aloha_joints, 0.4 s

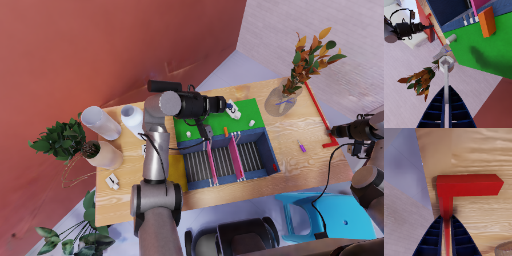R joints -33 -29 -54 -46 -15 70 39, 395 -547 15, 31 -1 -95, 2 100 0, 12. L joints -56 21 -5 -67 77 82 -88, 499 -28 289, 10 -83 -55, 43 53 -73, 5. Camera 199 138 895, 37 -2 -93, -19 -98 -5
[-0.970, 0.361, -0.092, -1.166, 1.336, 1.434, -1.543, 0.05, -0.577, -0.513, -0.936, -0.803, -0.255, 1.221, 0.677, 0.11]

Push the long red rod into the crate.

[-0.970, 0.361, -0.092, -1.166, 1.336, 1.434, -1.543, 0.00, -0.559, -0.491, -0.932, -0.933, -0.248, 1.314, 0.708, 0.00]
